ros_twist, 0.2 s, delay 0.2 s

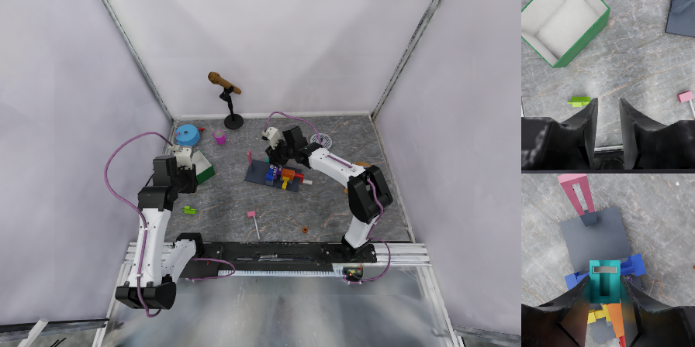R 370 -5 151, 41 66 -63, 85 -53 0, 32. L 216 294 235, 71 -7 -71, -10 -99 -1, 22. Camera -173 0 971, 50 5 -87, 1 -100 -5

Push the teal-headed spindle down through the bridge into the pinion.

right_twist: {linear: {x: 0.000, y: 0.002, z: 0.048}, angular: {x: 0.02, y: 0.00, z: -0.07}}
right_gripper: {position: 0.000}
left_twist: {linear: {x: 0.000, y: 0.000, z: 0.000}, angular: {x: 0.00, y: 0.00, z: 0.00}}
left_gripper: {position: 0.022}
